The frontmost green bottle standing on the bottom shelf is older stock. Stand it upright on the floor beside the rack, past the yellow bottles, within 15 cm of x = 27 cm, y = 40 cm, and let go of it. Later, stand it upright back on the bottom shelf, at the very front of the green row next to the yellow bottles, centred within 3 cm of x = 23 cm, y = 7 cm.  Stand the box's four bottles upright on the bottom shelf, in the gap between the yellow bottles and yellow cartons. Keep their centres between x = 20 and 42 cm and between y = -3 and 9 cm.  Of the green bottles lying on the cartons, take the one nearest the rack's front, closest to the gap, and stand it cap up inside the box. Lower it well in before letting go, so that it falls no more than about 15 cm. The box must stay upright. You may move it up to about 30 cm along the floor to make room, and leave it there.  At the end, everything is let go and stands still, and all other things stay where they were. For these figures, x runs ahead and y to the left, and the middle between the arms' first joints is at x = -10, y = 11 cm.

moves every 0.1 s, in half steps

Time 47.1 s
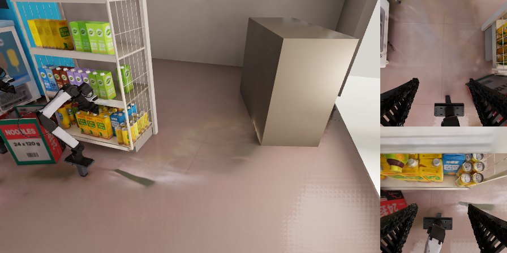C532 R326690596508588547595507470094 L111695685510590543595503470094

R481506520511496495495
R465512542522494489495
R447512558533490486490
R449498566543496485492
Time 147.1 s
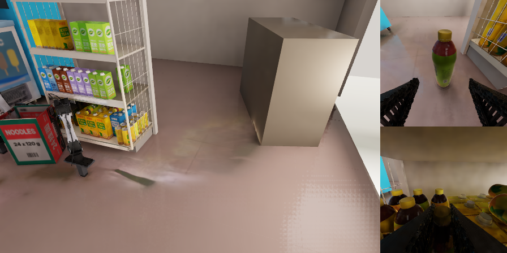C532 R267705683532489594595503468030 L153755700546539580586502450094

R483540534481464493500
R485540527483468493500
R487542527484470495500
R487542527484470495500
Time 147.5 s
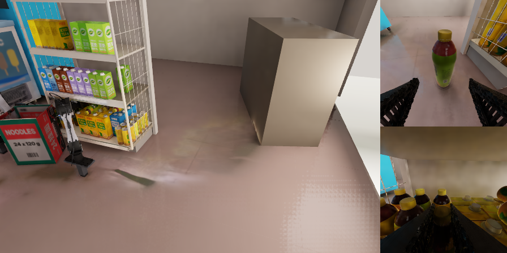C532 R267705686525490596597502475030 L153755700546539580586502450094

R487544527484470495500
R486544523483472493500
R484544517483476493500
R483544514483480493500
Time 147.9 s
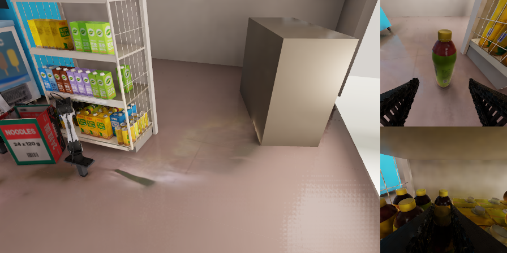C532 R268705687520490597598502480030 L153755700546539580586502450094

R485544511484482495500
R485544511484482495500
R485544511484484495500
R484544509486484494500
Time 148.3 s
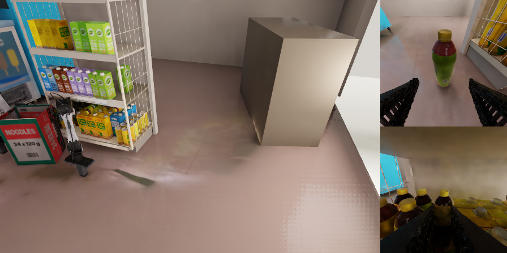C532 R268705688518491598598502482030 L153755700546539580586502450094

R485544507486486494500
R485542505488490493500
R488542502488492493500
R490542501488496495500
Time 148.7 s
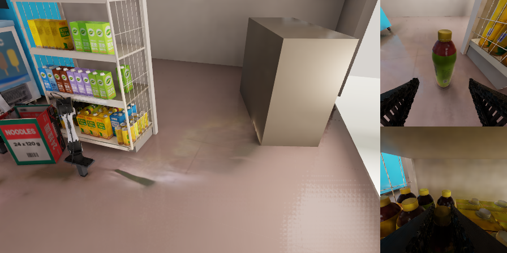C532 R267705689514492599599502486030 L153755700546539580586502450094

R492542500488496495500
R494542500488498495500
R496540499488498495500
R498540501488500495500
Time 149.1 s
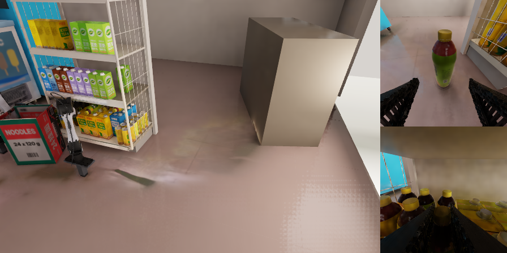C532 R267705689513492599599501487030 L153755700546539580586502450094

R500540500488500495500
R501540502488502495500
R501540502488502495500
R504518501493502498500
R508496500499502498500
R508496500499502498520
R506500498499500498520
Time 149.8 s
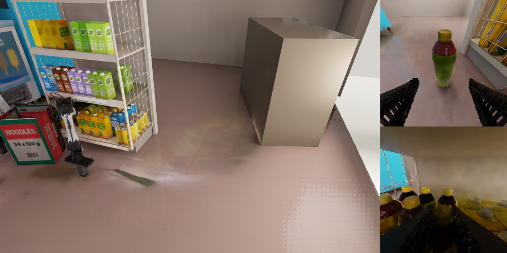C532 R266707689511494599599501489042 L153755700546539580586502450094

R505498496502502499513
R508490498504502501500
R508488498506504500500
R508488498506504500500
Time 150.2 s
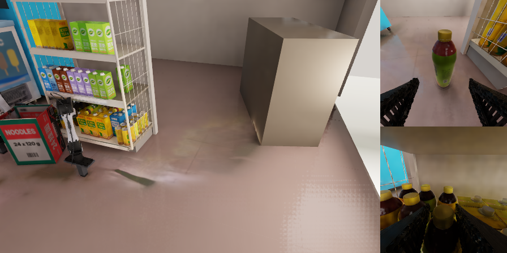C532 R266708689511495599599501489049 L153755700546539580586502450094

R506486498506504500500
R506486498506504500500
R506488498506504500500
R508486498506504500500
R508486498506504500500
R506488498504504499500
R506488498
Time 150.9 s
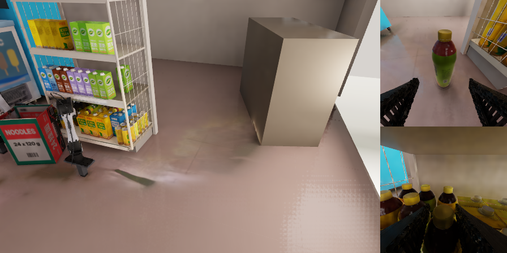C532 R266708688511494599599501489049 L153755700546539580586502450094

R506488498
R504488499
R504488499
R504488499
R504488499
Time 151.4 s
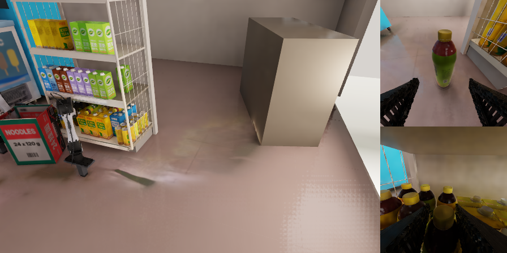C532 R267708688511494599599500489049 L153755700546539580586502450094

R502488499
R502488499
R500490500
R500490500
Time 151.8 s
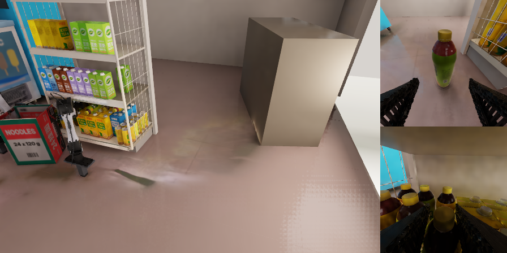C532 R267707688512494599599500488049 L153755700546539580586502450094

R500490500
R500492500
R498492501
R498494501
R498494501
R500494500
R500494500
R496494480502508501500
R494494460502516501500
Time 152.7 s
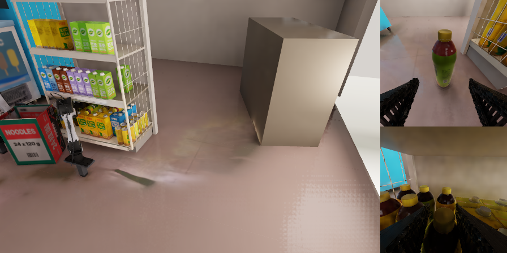C532 R267707688514493599599500486049 L153755700546539580586502450094

R491498444504528501500
R483502432504532499500
R475508432504530499500
R474516435503524497500
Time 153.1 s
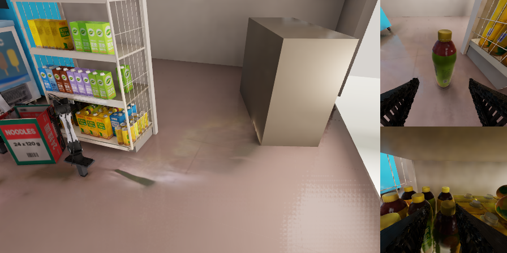C532 R262705679524489596597502476049 L153755700546539580586502450094

R463534434497510497500
R457550436493500496500
R471550454491498497500
R469540453491490497500
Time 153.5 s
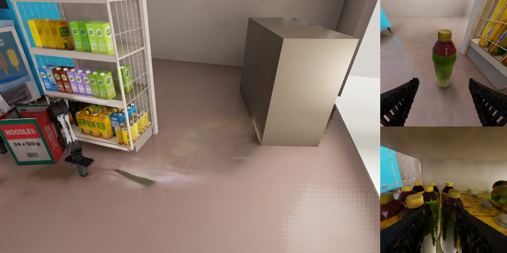C532 R255709671523490597597501477049 L153755700546539580586502450094

R465536446489482499500
R462532445489480499500
R460510433489472504500
R463498426485468505500
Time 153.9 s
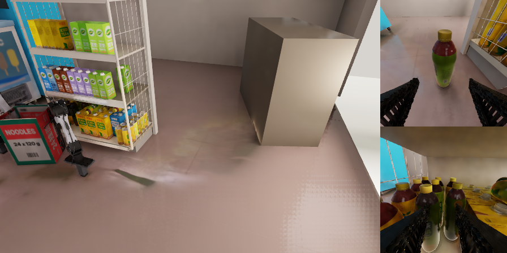C532 R251711662515493599599501485049 L153755700546539580586502450094

R471502432482468501500
R468492430477462499500
R467496426470456492500
R460490424463452488500
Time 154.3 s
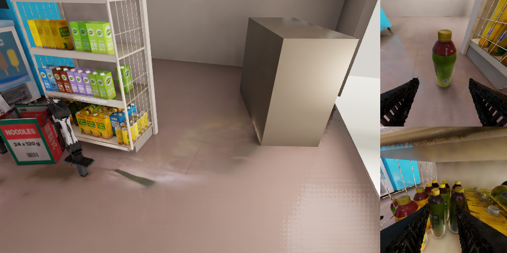C532 R249701651499496600600506501049 L153755700546539580586502450094

R452482427460448487500
R446486435457448482500
R442486440454446479500
R434486441453446477500
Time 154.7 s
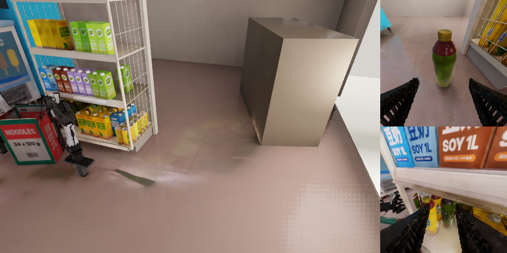C532 R243689642476508597597505523049 L153755700546539580586502450094

R429490438453446477500
R417506440457452476500
R410510444463458480500
R413522449467464481500
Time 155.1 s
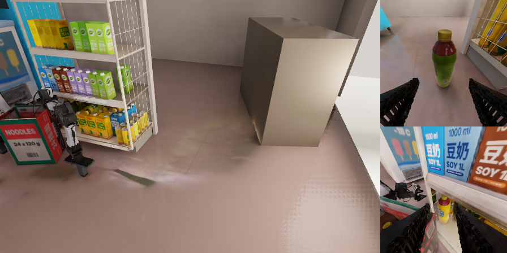C532 R232680634456521587590504544049 L153755700546539580586502450094

R409550457466468479500
R405568464467472475500
R401566464468472476500
R424554469475478480500
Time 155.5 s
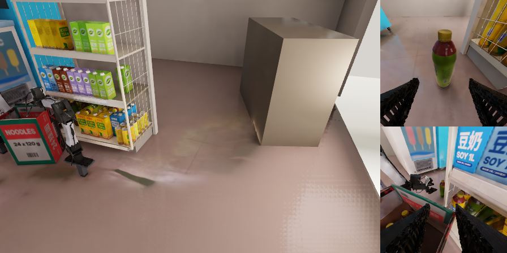C532 R218682629446533578583503556049 L153755700546539580586502450094

R428554470476480484500
R427558468478480484500
R410562465476476482500
R430558471478480484500
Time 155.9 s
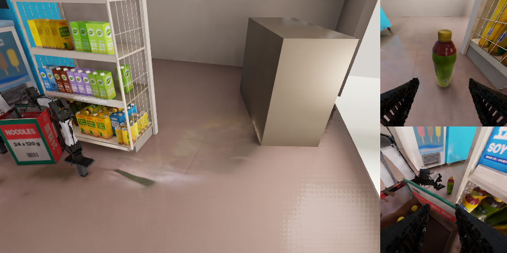C532 R207686626441540570577503564049 L153755700546539580586502450094

R435568472480482483500
R437576471480482483500
R422582470480478481500
R437574473482482483500
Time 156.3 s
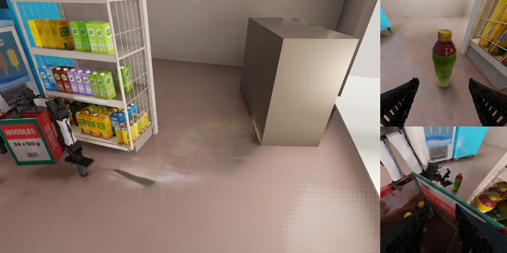C532 R198692623437547562571503570049 L153755700546539580586502450094

R442578474482482483500
R444582473482480483500
R431588473482478483500
R442584474485480484500
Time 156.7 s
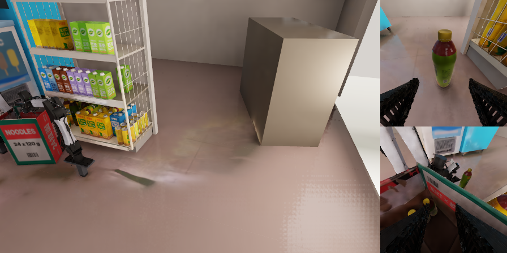C532 R190700621435553555566504575049 L153755700546539580586502450094

R443590471486478481500
R442588474488478483500
R434590476488476483500
R442582476489478485500
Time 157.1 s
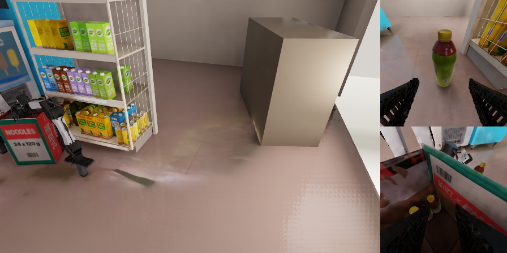C532 R183710619434559547560504580049 L153755700546539580586502450094

R448576480490480486500
R455564483493482490500
R458558486493484492500
R462558485493486492500
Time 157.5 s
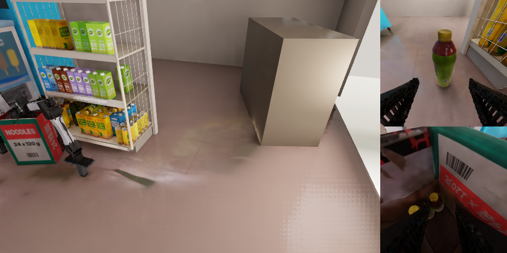C532 R178717619434563541556504583049 L153755700546539580586502450094

R464552486495488491500
R465544488496488493500
R467540487496490495500
R471542488496490495500
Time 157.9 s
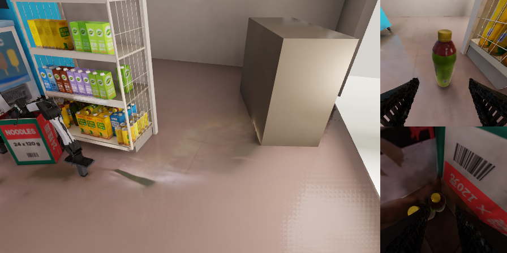C532 R176720618434564539553504584049 L153755700546539580586502450094

R471544488496490493500
R471544488496490493500
R473540487496490495500
R479536486496492495500
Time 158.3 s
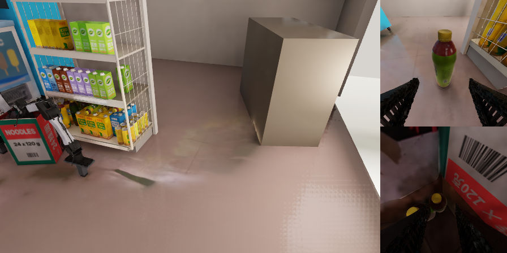C532 R174722618434565537552504585049 L153755700546539580586502450094

R481532487496492495500
R482534489496494495500
R484534488494494495500
R484534488496494495500
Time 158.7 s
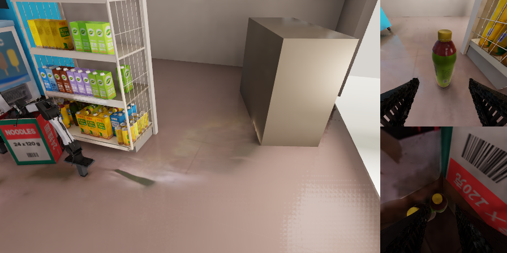C532 R173723618434565536551504586049 L153755700546539580586502450094

R486530490496496495500
R491516492
R495502497
R500496500
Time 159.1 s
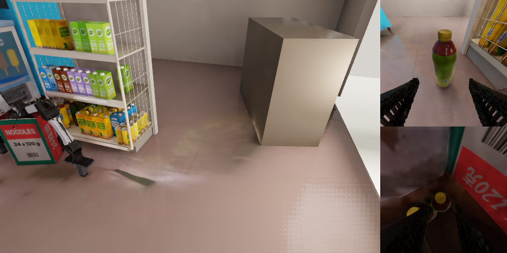C532 R171726617434567534549504587049 L153755700546539580586502450094

hold
R504502501
R504502501
R504502501
R504502501
R504502501
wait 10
R500512492496494493500
R497524482492488488500
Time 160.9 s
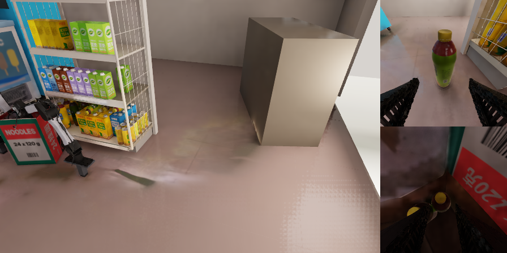C532 R172726616434568533549504587049 L153755700546539580586502450094

R483538493495490489500
R471544503496492495500
R468552510499494498500
R471548513
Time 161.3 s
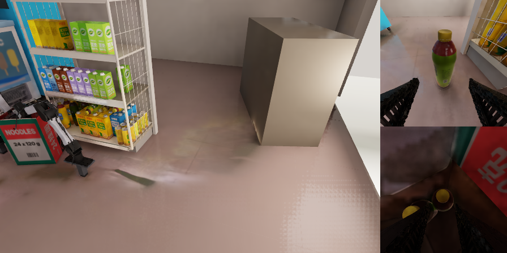C532 R170733616437572530547505588049 L153755700546539580586502450094

R473522513501496504500
R469504516505496509500
R465496517505496511500
R464496517506498513500
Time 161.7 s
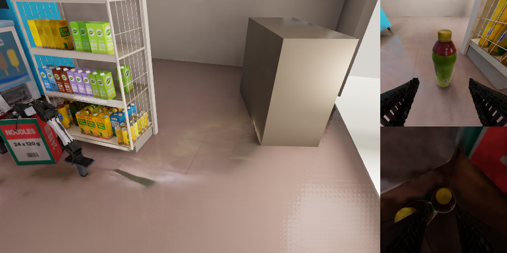C532 R169737616437572529546505589049 L153755700546539580586502450094

R465504517505498511500
R467506516505498509500
R468506518505498509500
R470504518505498509500
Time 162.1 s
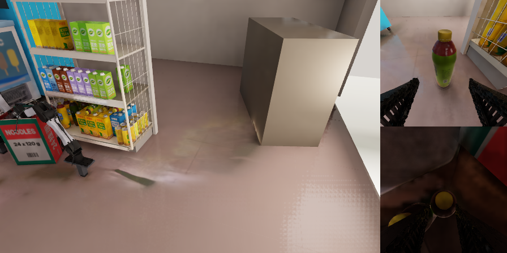C532 R167739617437572529546505589049 L153755700546539580586502450094

R473498515505498509500
R477494513505498509500
R477490513505498509500
R478490511505498509500
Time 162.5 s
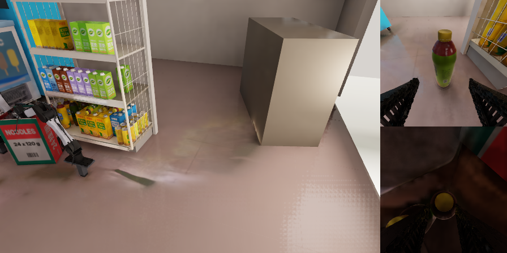C532 R166739617436571529546505589049 L153755700546539580586502450094

R478492511505498509500
R478494511504498507500
R482494510504498505500
R490496507
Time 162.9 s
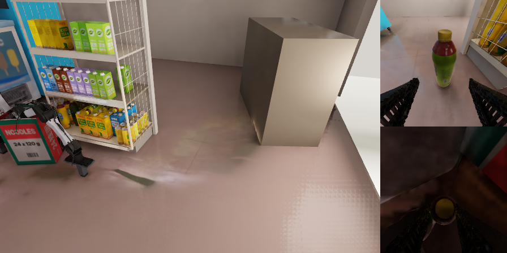C532 R164739618434569530545504589049 L153755700546539580586502450094

R497498503
hold
hold
hold
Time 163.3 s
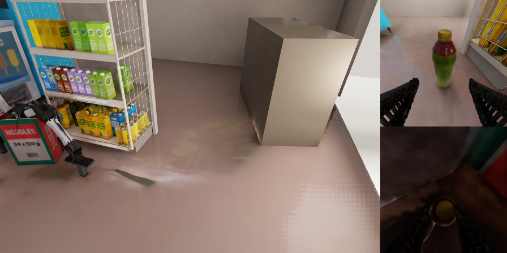C532 R163738619433568530544504589049 L153755700546539580586502450094

hold
R502502501500500500495
R502502501500500500495
R502502499500500500490
R502502499500500500490
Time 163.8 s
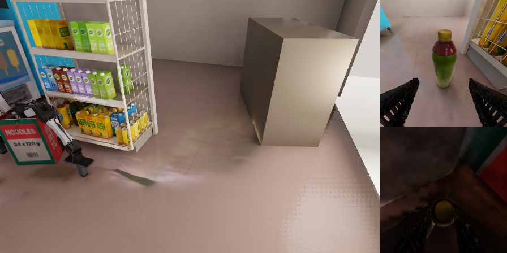C532 R163738619433568530544504589039 L153755700546539580586502450094

R502502499500500500490
R501502498499500498490
R501504498498500499490
R501502496499500498490
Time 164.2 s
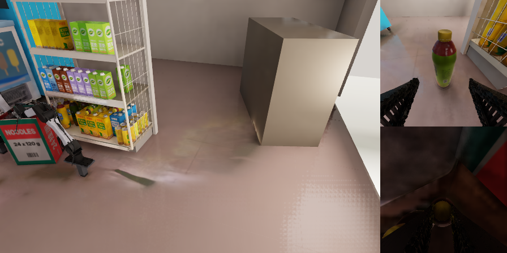C532 R163738619433568530545504589030 L153755700546539580586502450094

R501502496499500498495
R501502496499500498495
R515490495499502498495
R530476497498502499505
R548456494500504500500
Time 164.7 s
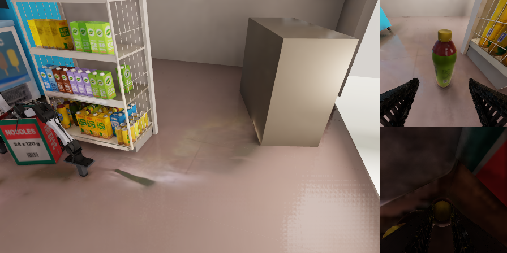C532 R164738619433568530545504589030 L153755700546539580586502450094

R563438487
R577412485501504502500
R584388487502506506500
R588352486509506514500
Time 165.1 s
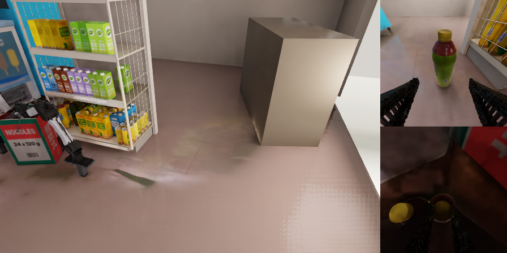C532 R173738616437572528545505589030 L153755700546539580586502450094

R562354491510506518500
R531356499514504525500
R495352512519504534500
R482352516520504538500
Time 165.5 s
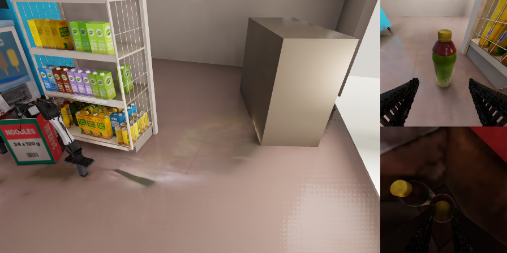C532 R182738613443578526547505588030 L153755700546539580586502450094

R481350519522504539500
R481348519522504539500
R480350517522502539500
R480358517522502537500
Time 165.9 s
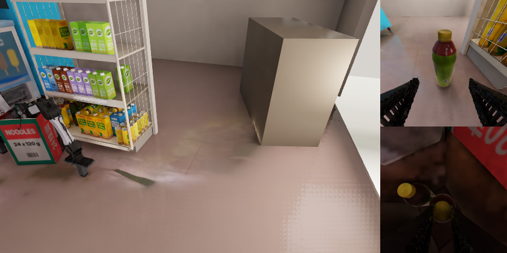C532 R182733613440576527547505588030 L153755700546539580586502450094

R503342510522504539500
R521330500523504541500
R536326489526506542500
R538330482526506544500
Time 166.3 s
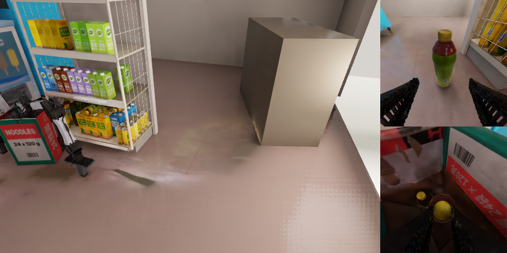C532 R187711611430563534547504588030 L153755700546539580586502450094

R533340477526506544500
R525344480527506548500
R518342478528504550500
R514332479529504554500
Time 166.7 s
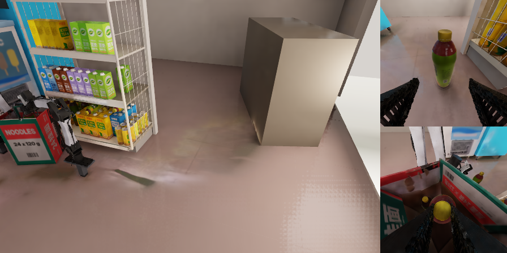C532 R197693608424550541549502587030 L153755700546539580586502450094

R513320481533504559500
R499352490529502552500
R506344498530504556500
R511334503532506557500
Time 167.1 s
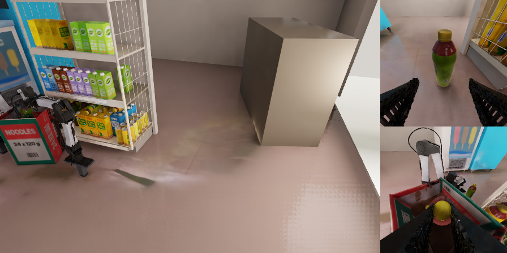C532 R201677605418534546550502587030 L153755700546539580586502450094

R523320506535508560500
R516344505531508553500
R524326509537508558500
R529316512539510559500
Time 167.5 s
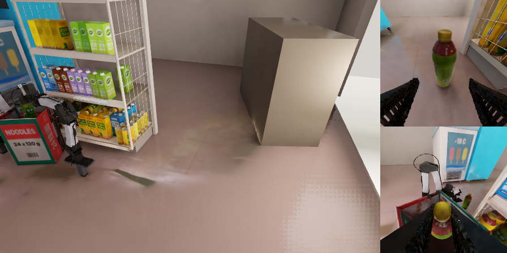C532 R205664605416518551552502586030 L153755700546539580586502450094

R522342510534508550500
R531322513538510555500
R524342511534508550500
R541318510539510557500
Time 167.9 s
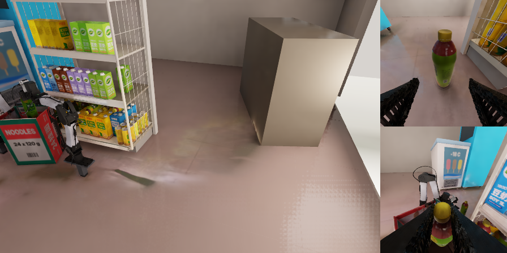C532 R207655607416506554554501584030 L153755700546539580586502450094

R537332505535508552500
R533344498531504547500
R527358494528502544500
R542332495535506552500
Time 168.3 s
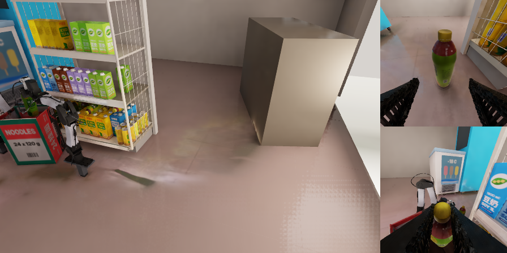C532 R209649609418499557557500582030 L153755700546539580586502450094

R538342495534504548500
R536350493532504544500
R557346495536506550500
R551356490533504546500
